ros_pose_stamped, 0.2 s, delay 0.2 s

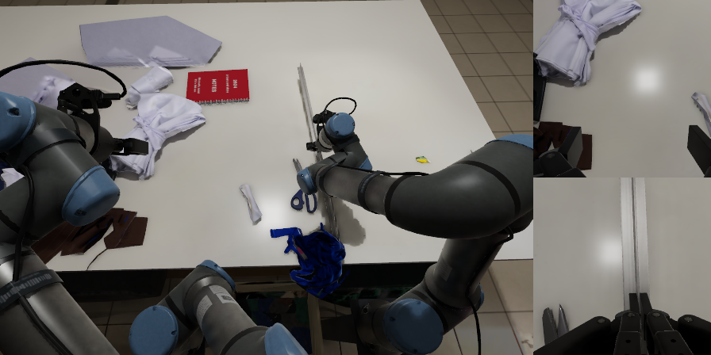R 622 -182 56, 38 1 -92, 7 -100 2, 4. L 376 364 415, 47 -2 -88, -1 -100 1, 88. Camera -4 41 949, 49 -1 -87, -3 -100 0
right_pose: {position: {x: 0.6221, y: -0.1822, z: 0.0565}, orientation: {x: 0.980, y: 0.036, z: 0.195, w: 0.003}}
right_gripper: {position: 0.0035}
left_pose: {position: {x: 0.3763, y: 0.3640, z: 0.4149}, orientation: {x: 0.971, y: -0.003, z: 0.241, w: 0.007}}
left_gripper: {position: 0.0876}

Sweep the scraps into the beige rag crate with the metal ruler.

right_pose: {position: {x: 0.6183, y: -0.1609, z: 0.0641}, orientation: {x: 0.978, y: 0.039, z: 0.207, w: 0.000}}
right_gripper: {position: 0.0000}
left_pose: {position: {x: 0.3763, y: 0.3640, z: 0.4150}, orientation: {x: 0.971, y: -0.003, z: 0.241, w: 0.007}}
